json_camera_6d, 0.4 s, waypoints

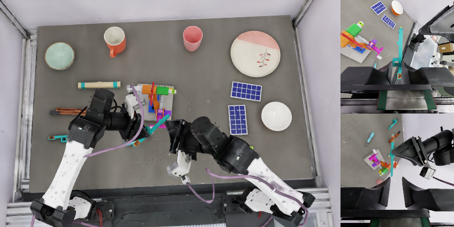R 3 43 1109, -76 -6 65, -58 -39 -71, 34. L -82 54 1178, 84 3 54, 41 63 -66, 27. Camera 1441, 0 -26 -97
{"right": {"position": [0.003, 0.043, 1.109], "rotation": [-0.296, 0.918, -0.265, -0.580, -0.393, -0.714], "gripper": 0.034}, "left": {"position": [-0.082, 0.054, 1.178], "rotation": [0.362, -0.779, -0.512, 0.408, 0.626, -0.664], "gripper": 0.027}}

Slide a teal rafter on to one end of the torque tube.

{"right": {"position": [-0.003, 0.044, 1.117], "rotation": [-0.292, 0.918, -0.270, -0.591, -0.395, -0.704], "gripper": 0.034}, "left": {"position": [-0.073, 0.054, 1.158], "rotation": [0.355, -0.744, -0.565, 0.331, 0.666, -0.669], "gripper": 0.000}}
